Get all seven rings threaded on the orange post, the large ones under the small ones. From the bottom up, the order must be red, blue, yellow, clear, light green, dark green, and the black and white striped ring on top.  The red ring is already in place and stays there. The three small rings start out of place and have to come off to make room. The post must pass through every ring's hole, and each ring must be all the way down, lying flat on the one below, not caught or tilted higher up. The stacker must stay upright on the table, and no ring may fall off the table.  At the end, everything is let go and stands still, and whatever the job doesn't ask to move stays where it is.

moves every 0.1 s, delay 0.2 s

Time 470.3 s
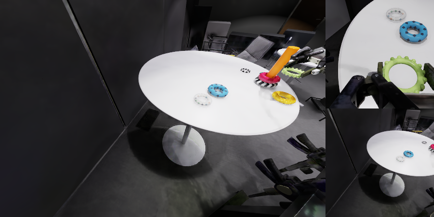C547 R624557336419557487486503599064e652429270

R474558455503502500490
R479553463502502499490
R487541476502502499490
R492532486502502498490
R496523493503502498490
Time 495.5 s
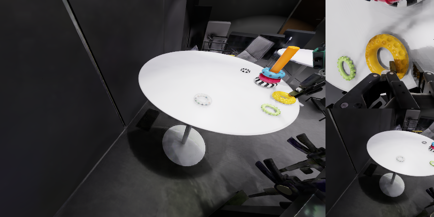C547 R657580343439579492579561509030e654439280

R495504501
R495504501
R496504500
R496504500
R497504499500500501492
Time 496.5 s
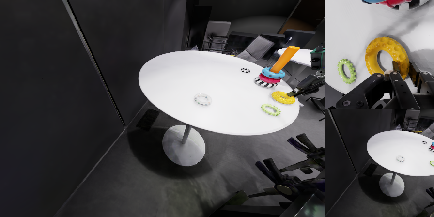C547 R656581343439579493578562509018e654439281

R501497499500500500492
R501497499500500500494
R501497499500500500486
R501497499500500500486
R501497499500500500486
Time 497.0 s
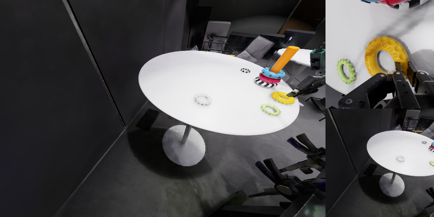C547 R656581343439579493578562509015e654439281

R501497499
R501497499
R501497499
R501497499
R501497499
R501497499
R501497499
R501497499
R500497499
R500497499
R500497499
R500498499
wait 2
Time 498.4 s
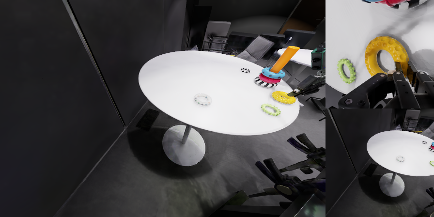C547 R656581343439579493578562509015e654439280

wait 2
R500494500
R499487500
R499472500
R499459500
R498440500
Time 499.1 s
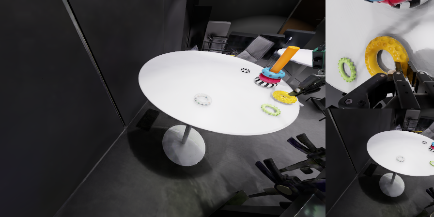C547 R657579343439579493578561511015e654436278

R497426499
R496414501498503500490
R496408503498503500490
R497407511498503500490
R498410519498503500490
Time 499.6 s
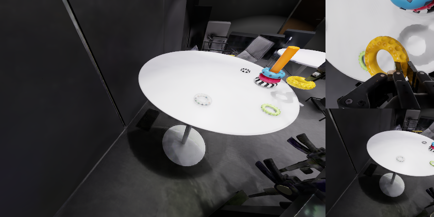C547 R657553344439579493578562512015e653427267

R500427533498502500490
R501445545498502500490
R502470545497502499490
R503490543496501499490
R503504545495501499490
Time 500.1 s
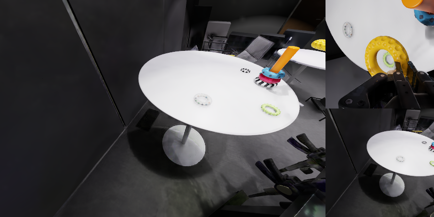C547 R657523354438578495577562512015e653422259

R503510549495501499490
R503514559496501500490
R502516567497502501490
R501519558497502502490
R501523546497502502490
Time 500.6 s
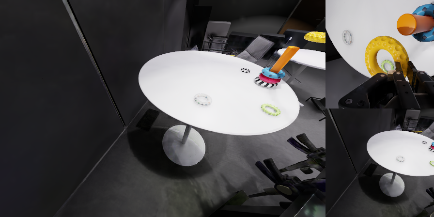C547 R658524367440580494579560512015e653427267

R500519532497501502490
R499512522498502502490
R498505517498502503490
R497501514499502503490
R497500513499502503490
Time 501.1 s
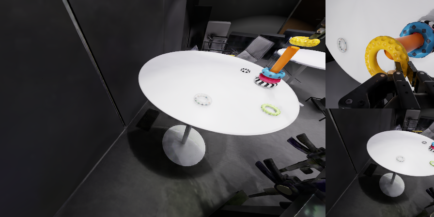C547 R659529375441580492579560511014e654435277

R496501513499503503490
R497502511499502502490
R498503509
R499502505
R500500503
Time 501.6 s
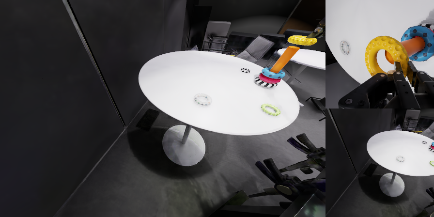C547 R658529377439579493578562509014e655436278

hold
R500498499
R500498498
R500499498
R500499498
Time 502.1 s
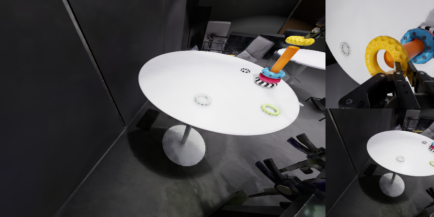C547 R658530379439579493578562509014e656438279

R500499498
R500499498
R499499498
R499499498
R500502498
R500506498
R500511498
R500515498
R500519500
R500522502
R501528504
R501534505
R502541505
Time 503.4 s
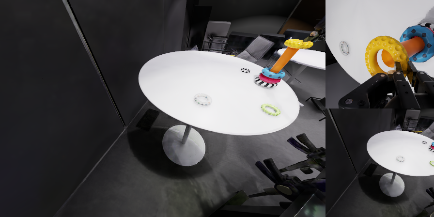C547 R658534377438578492578562507014e656439280

R502547505
R503550504
R503551504503499500490
R503544504503499500490
R504538503503499500490
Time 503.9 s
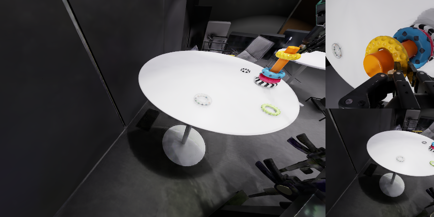C547 R658549377438578491578563506014e656444284

R504529503503498499490
R505523504503498499490
R504516504504498499490
R504511505504498499490
R503509505504499499490
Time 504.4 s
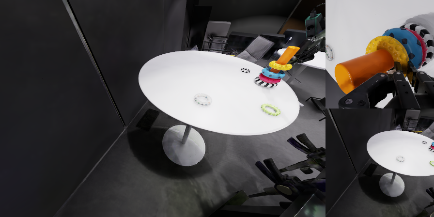C547 R659557377438578491578563506014e656447287

R503508505503499499490
R502507504503499500514
R502507504503498500514
R502507503503499500514
R502506502502499499506
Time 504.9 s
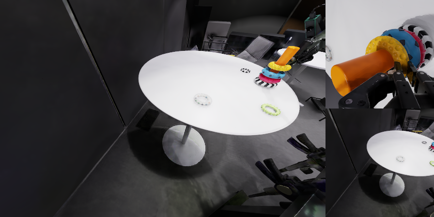C547 R659558377438578492578562508025e656448287

R501503501
hold
hold
hold
hold
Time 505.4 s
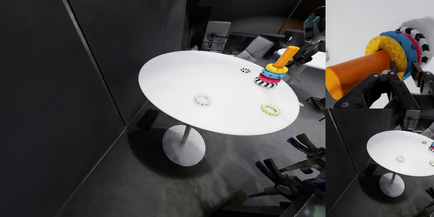C547 R659559378438579493578562509028e657448287

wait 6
R504494500
R508489501
R516476502
R524465501
R524459499500498501500
R522457497501496502500
R519453496503494503500
R516450495505492503500
